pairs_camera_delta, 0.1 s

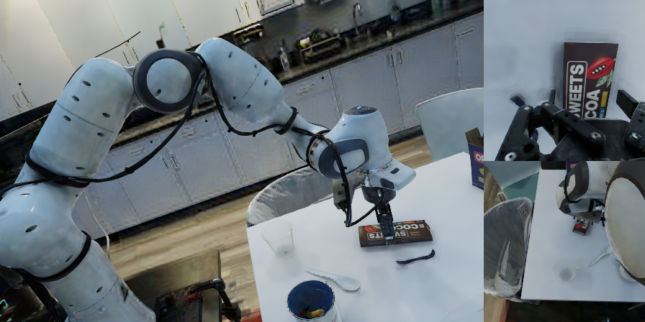R 377 184 838, 34 86 38, 23 -46 86, 88. Camera 615, -33 -86 -38

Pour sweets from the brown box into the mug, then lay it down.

position x=-18 y=-27 z=-18 rotation rx=-0.1 ry=+0.0 rz=+0.2 grip=+1
